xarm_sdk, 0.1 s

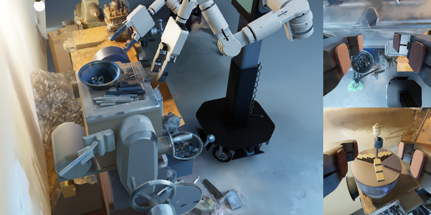R 817 -114 1002, 82 40 -40, -46 4 -89, 101. L 702 363 1110, 40 5 -92, -2 -100 -6, 79. Base. Head 0 35. Camera 1123 1806 2258, -22 -71 -67, -96 29 0
right.set_servo_cartesian([816.9, -113.5, 1002.1, -114.4, 12.3, -70.0])
right.set_gripper_position(850)
left.set_servo_cartesian([702.1, 363.5, 1109.8, -176.2, -23.2, -2.4])
left.set_gripper_position(654)
base.move(0.0, 0.0, 0.0)
head.move(0.0, 35.0)

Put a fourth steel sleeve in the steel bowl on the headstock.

right.set_servo_cartesian([817.0, -113.8, 1001.5, -114.3, 12.3, -69.9])
right.set_gripper_position(848)
left.set_servo_cartesian([688.5, 402.2, 1006.8, -175.2, -15.3, 3.9])
left.set_gripper_position(643)
head.move(0.1, 35.1)
